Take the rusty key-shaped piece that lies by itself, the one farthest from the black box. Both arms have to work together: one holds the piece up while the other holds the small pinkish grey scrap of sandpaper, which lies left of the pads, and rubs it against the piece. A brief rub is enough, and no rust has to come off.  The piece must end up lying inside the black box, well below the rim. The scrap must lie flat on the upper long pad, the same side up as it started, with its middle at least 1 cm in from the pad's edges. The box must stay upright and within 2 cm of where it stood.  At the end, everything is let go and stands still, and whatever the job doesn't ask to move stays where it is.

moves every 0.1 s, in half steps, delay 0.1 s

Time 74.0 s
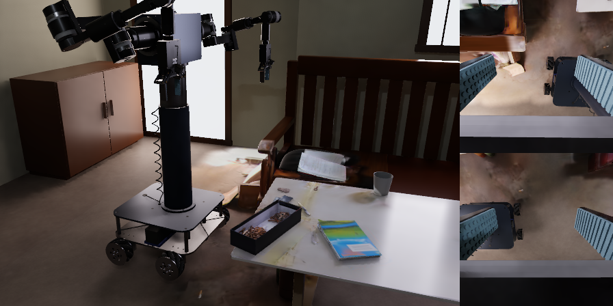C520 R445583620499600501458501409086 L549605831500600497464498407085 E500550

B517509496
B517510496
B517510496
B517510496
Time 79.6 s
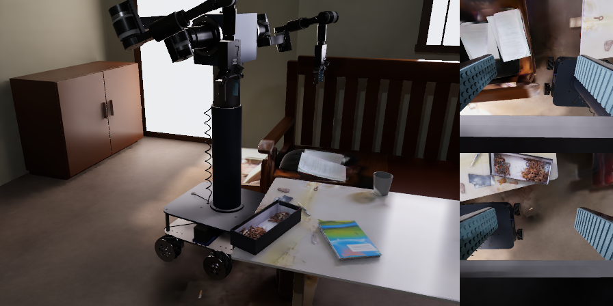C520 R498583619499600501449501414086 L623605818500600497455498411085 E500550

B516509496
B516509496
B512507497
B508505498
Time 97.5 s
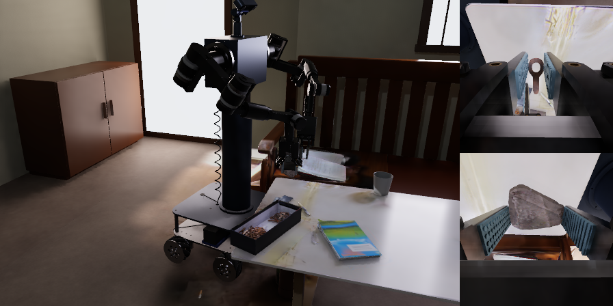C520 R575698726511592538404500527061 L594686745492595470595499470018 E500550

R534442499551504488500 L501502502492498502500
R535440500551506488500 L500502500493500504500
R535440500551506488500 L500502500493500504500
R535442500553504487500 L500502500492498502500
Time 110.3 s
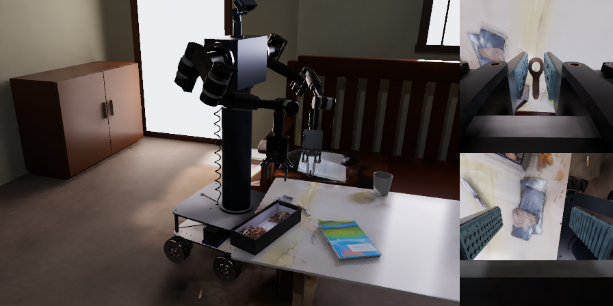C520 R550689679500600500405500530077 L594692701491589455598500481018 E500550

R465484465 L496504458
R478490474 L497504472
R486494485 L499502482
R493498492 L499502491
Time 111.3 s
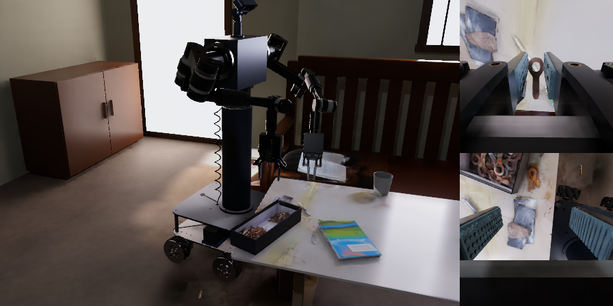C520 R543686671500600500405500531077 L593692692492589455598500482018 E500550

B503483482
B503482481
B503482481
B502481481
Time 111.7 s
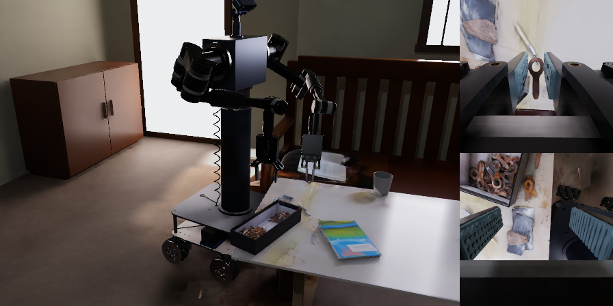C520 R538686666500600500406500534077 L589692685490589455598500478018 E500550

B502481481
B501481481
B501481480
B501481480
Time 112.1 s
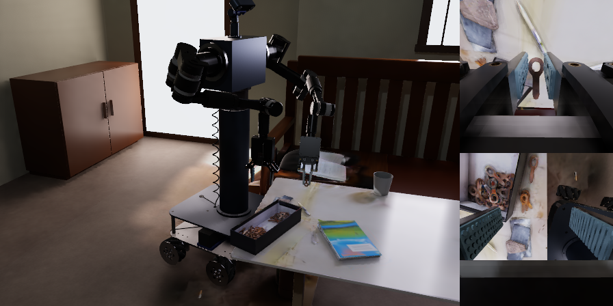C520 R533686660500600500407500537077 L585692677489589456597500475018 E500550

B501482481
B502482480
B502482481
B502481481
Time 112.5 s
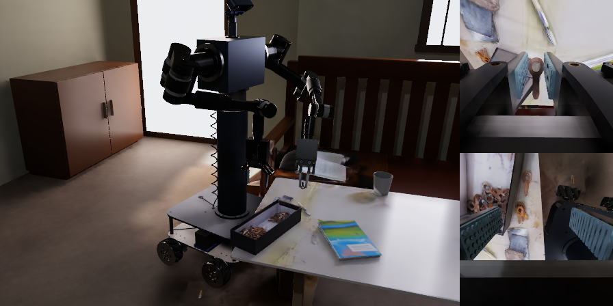C520 R527686654500600500409500541077 L579692670487589456596500471018 E500550

B502481481
B501481480
B501481480
B501481480
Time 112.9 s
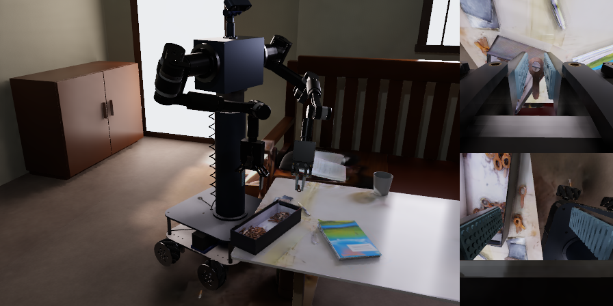C520 R521686649500600500410500544077 L574692662485589457595500468018 E500550

B502481481
B502481481
B502482481
B502482481
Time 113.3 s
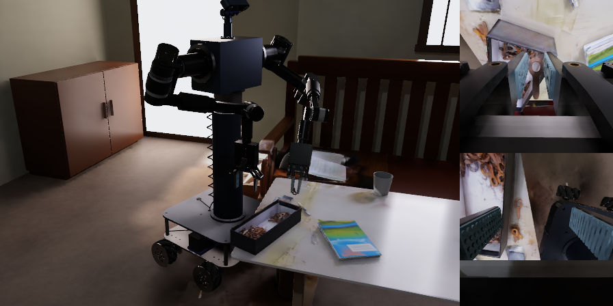C520 R515686644500600500412500547077 L568692655484589457593500464018 E500550

B502482480
B502481480
B502481480
B501481481
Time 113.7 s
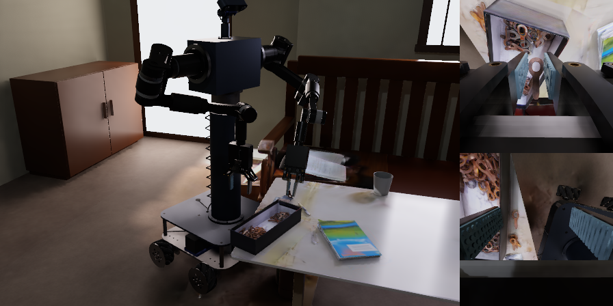C520 R508686639500600500414500551077 L562692648482589458592500461018 E500550

B501481481
B501481481
B502481481
B502481480
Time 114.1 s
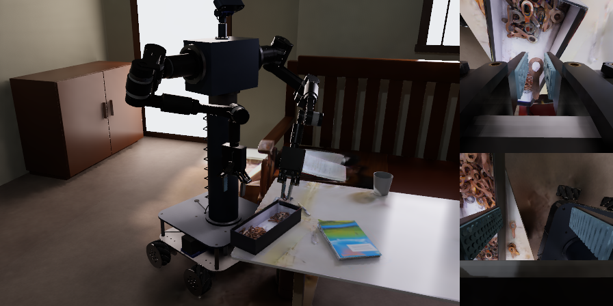C520 R502686634500600500416500554077 L556692641481589459591500458018 E500550

B501486486
B501491491
hold
hold
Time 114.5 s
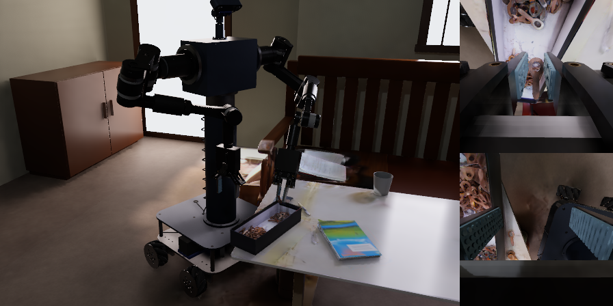C520 R496686631499600500417500556077 L550692636479589459589500455018 E500550

hold
hold
hold
L497512497
L493524493500498500500
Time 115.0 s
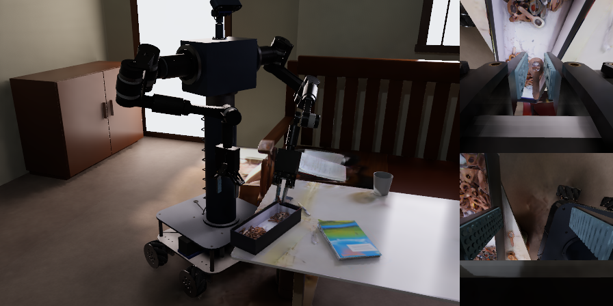C520 R496686630499600500418500557077 L550693636479589459589500455018 E500550

L491536489
L487546488
L488550492
L491552495
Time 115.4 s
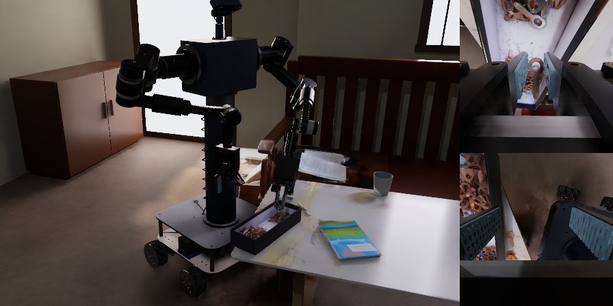C520 R496686630499600500418500557077 L549700633480589459590500455018 E500550

L496554496
L496554499
L497546500
L497538500
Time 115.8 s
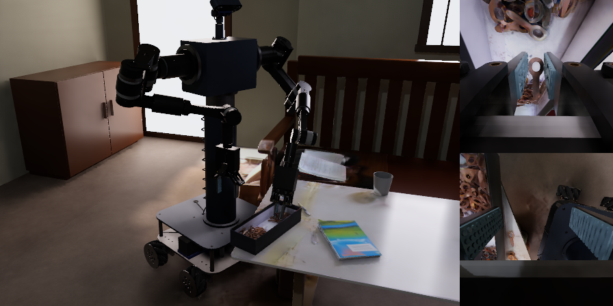C520 R496686630500600500418500557077 L548712633480589459589499455018 E500550

L497526500
L497516500
L499508499
hold
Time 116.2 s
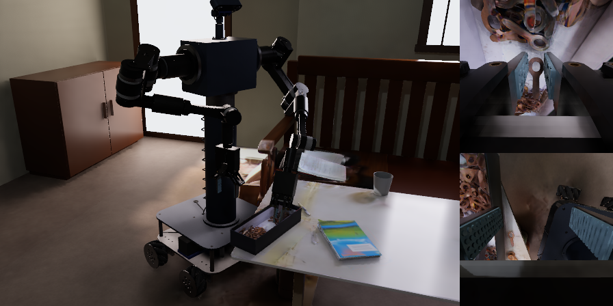C520 R496686630500600500418500557077 L548716633480589459589499455018 E500550

hold
hold
L500500500499500499514
L500500500500500497513
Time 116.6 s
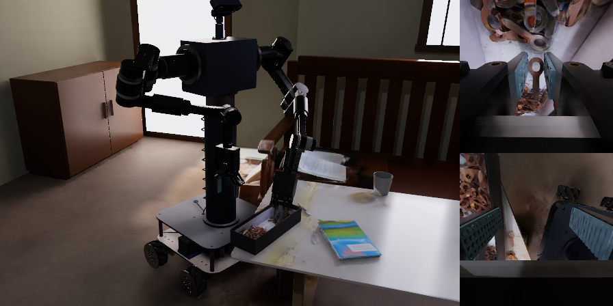C520 R496686630500600500418500557077 L548716632480589459589499455020 E500550

L501502501501500499510
hold
L500474500
L500448500
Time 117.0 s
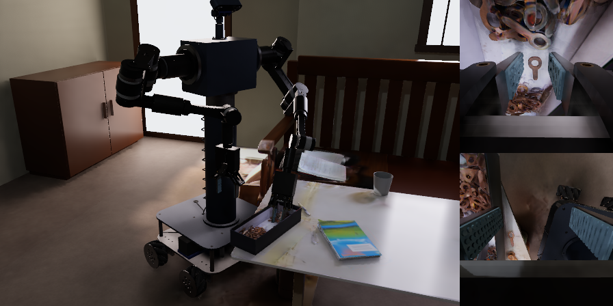C520 R496686630500600500418500557077 L547716633480589459589499455030 E500550

L503416500
L504396504
L512392519
L517398535
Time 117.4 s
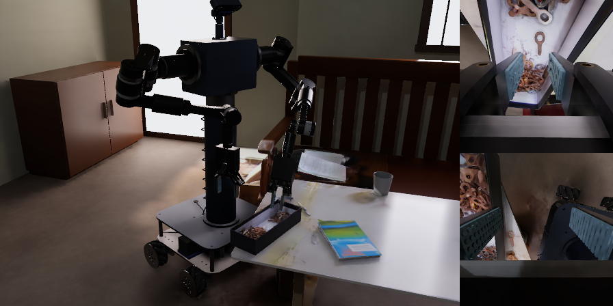C520 R496686630499600500418500557077 L546697634480589459589500455030 E500550

L527422541
L523442546
L520464535
L515478522
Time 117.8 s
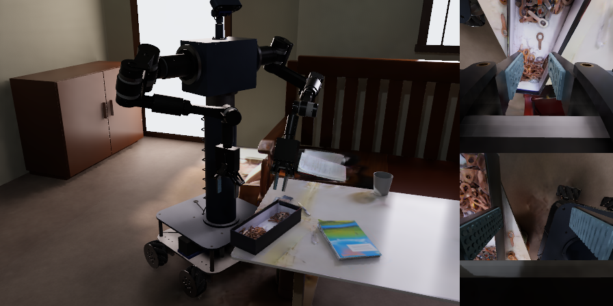C520 R496686630499600500418500557077 L550681642480589459589499455030 E500550

L509490511
L503500503
hold
hold
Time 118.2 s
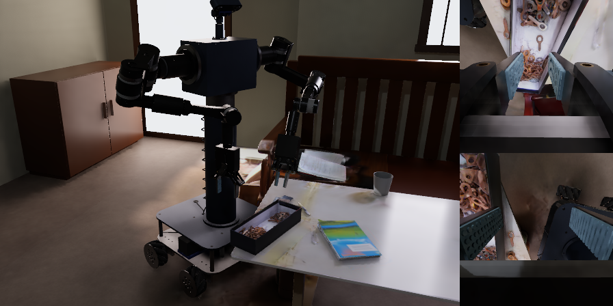C520 R496686630499600500418500557077 L551679644480589459589499455030 E500550

hold
hold
hold
hold
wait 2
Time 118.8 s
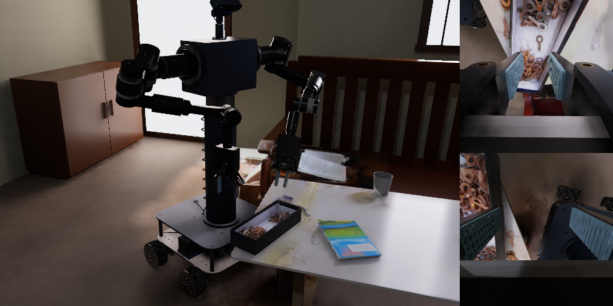C520 R496686630499600500418500557077 L551679644480589459589499455030 E500550

hold
hold
hold
hold
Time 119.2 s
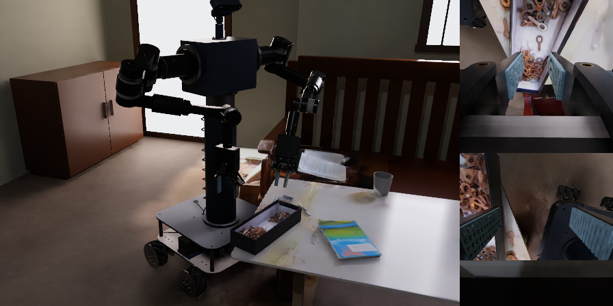C520 R496686630499600500418500557077 L551679644480589459589499455030 E500550

done
